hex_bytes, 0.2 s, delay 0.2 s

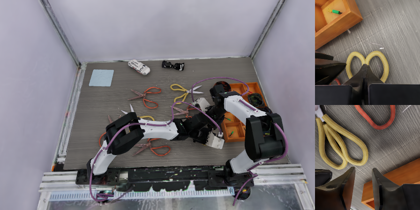R 249 901 407, -22 97 5, 62 10 78, 25. L 225 898 346, 78 63 -3, -34 38 -86, 0. Camera 955, -3 86 51, 100 3 0

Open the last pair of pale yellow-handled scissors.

7CD7F7873800800800B657A583C8507F97F27DEFE8
